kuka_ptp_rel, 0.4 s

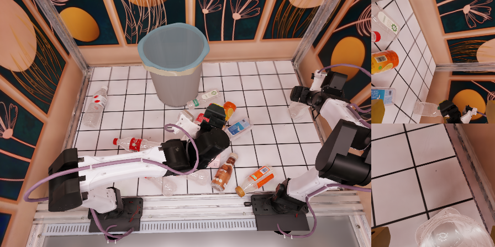R joints -23 93 60 -12 -7 -6, 410 -471 139, 68 -19 -71, -27 -96 -1, 77. L joints -74 87 65 -9 -52 -103, 239 -52 270, 90 -29 -32, 23 -30 93, 79. Camera -107 26 855, 49 1 -87, -2 -100 -2

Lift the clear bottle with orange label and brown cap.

R: PTP_REL {A1 -0.62, A2 -7.78, A3 3.14, A4 -10.82, A5 -0.39, A6 -0.36}
R: GRIP(76.6)
L: GRIP(80.2)
